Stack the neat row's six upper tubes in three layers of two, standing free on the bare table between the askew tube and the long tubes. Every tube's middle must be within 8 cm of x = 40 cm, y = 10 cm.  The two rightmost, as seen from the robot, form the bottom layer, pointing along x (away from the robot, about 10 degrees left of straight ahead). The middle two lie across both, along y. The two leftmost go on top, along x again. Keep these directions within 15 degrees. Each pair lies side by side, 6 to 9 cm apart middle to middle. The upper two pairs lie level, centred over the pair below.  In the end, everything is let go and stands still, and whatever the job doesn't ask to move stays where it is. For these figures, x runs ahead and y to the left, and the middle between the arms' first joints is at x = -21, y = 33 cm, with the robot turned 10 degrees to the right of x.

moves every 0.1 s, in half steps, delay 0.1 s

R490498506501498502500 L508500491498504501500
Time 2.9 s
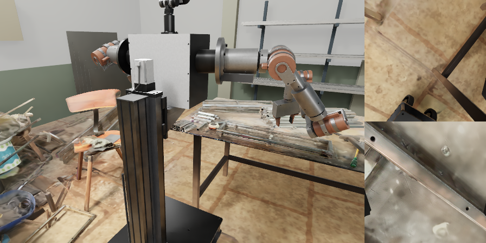C521 R649617550514596525598483513072e644593470 L454618658513596523598484514072e445599583

R481494511501494502500 L522500483496508500500
R458490524501490502460 L538498467491514500500
R441486534502486503460 L553498451489520501500e499502498
R423480546502480508477 L570498437489528504500e500504496
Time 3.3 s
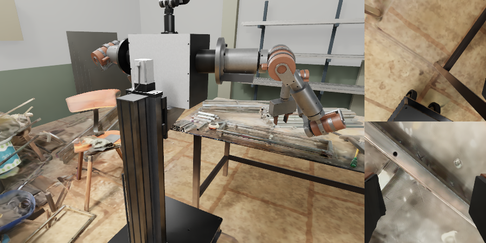C521 R642616553510596527597485518045e642593474 L459618652513597518599485507072e447598582

R412478552503478510493 L576498427486532508500
R402476558505476509500e477490564 L585494419483534507500
R396476559503474510500e474486568 L593494412482538508500
R397474561501474511500 L598494409483538510500e530486492
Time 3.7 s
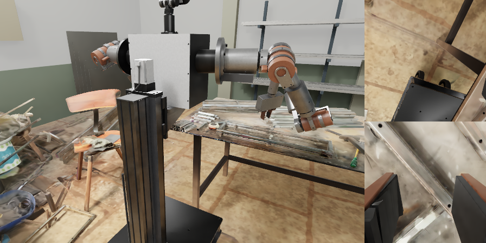C521 R622612565499595530593490534031e636592486 L474618636510599504598490485072e450597579

R395474562501474511500 L599492407484538512500e516490507
R402476558502476508500 L592492411486538512500
R408478553502478508500 L589492414486538512500
R424482544500482507500 L583494420488534511500
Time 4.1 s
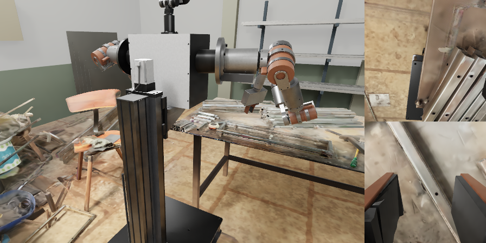C521 R600607577486595529586497551031e627590500 L494617617501600491591496460072e455594580

R437484536499486505500 L576494427491530512500
R463488524500490504500 L563494441493526511500
R482494513501494502500 L551494452493520508500
R495498503 L533494470496512505500
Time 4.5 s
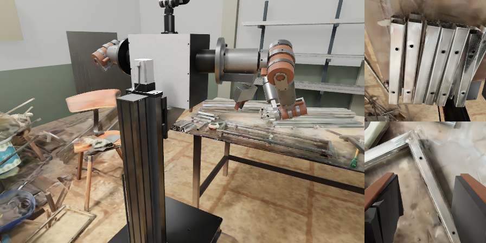C521 R589605584480594528581500559031e621587508 L507616604491598485582499443071e460590583

L519496485499508503500
R504500500 L509498492e499494522
R504500500 L504498495e495496519
R503500498
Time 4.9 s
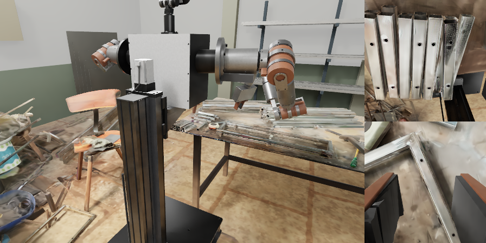C521 R588605584479594528580500559031e621587509 L512615599487598484578500438071e462587586

hold
hold
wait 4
L510506506500500500460
L519512512500502500460
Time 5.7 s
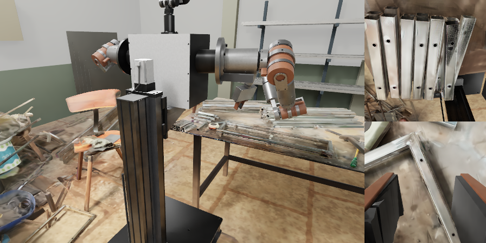C521 R588605584479594528580500559031e621587509 L512615599487598484578500438062e462586588

L529528518498504501470e494486542
L536542523498504501486e491482553
L527550524501504502494
L521554516
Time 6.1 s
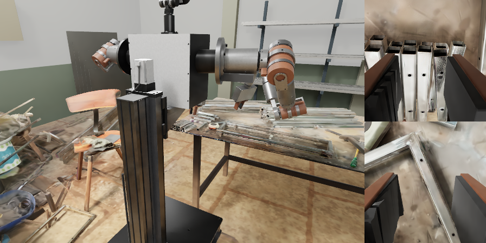C521 R588605584479594528580500559031e621587509 L519622603487598483577499436024e461584595

L508546507e485498530
L501536502e479500532
L498522504
L498506501
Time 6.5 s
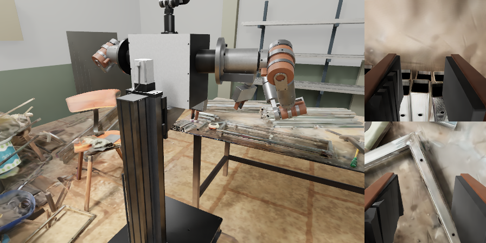C521 R588605584479594528580500559031e621587509 L521631604487598484576500435023e459583600

hold
Le494496517
Le494496517
hold
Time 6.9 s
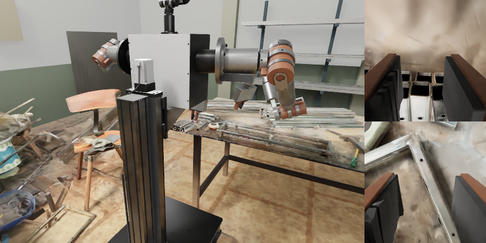C521 R588605584479594528580500559031e621587509 L521632604486598483576500436023e459583601

hold
hold
hold
hold
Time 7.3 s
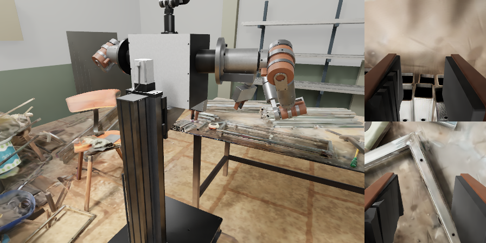C521 R588605584479594528580500559031e621587509 L521632604486598484576500435023e458583602

hold
hold
hold
L498504497
L493508492502502499500
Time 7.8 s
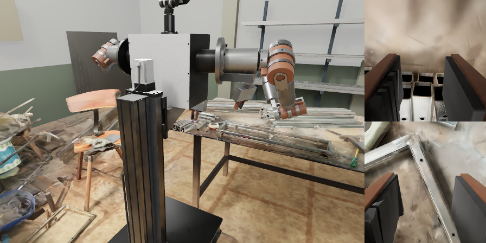C521 R588605584479594528580500559031e621587509 L521632604486598484576500435023e458583602

L487510485
L480510477e476512514
L478506473e474510519
L475504477
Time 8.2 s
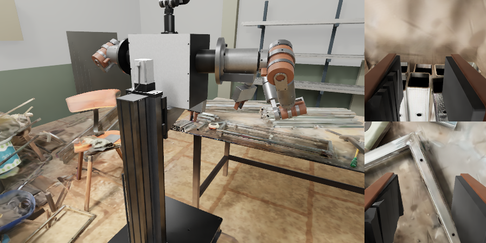C521 R588605584479594528580500559031e621587509 L519633600487598485576500435023e455585602

L483502482
L488502486
L493500492500502500477e490496519
L496500498500502500477e492490526
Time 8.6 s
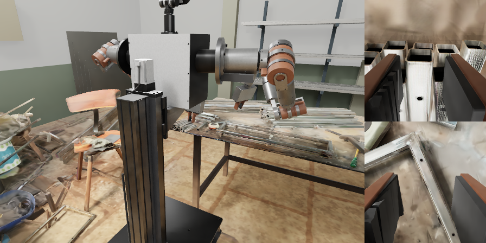C521 R588605584479594528580500559031e621587509 L516633597488598485576499435023e452587602

L498500504500500500485
L501502502500500500485
L500500500500500500485
hold
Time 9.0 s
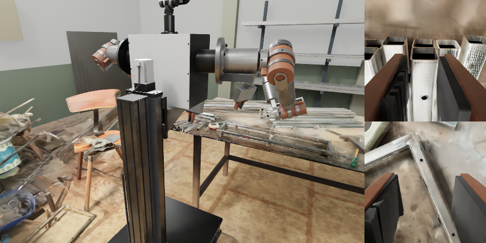C521 R588605584479594528580500559031e621587509 L515633597488598484575499434016e452586606

hold
R500504500 L501486502
R500506500 L502470503
R500508500 L510452506500494500490
R500510500 L519436510500488500490e525462523
R488510507 L544442516500462500490e532456521
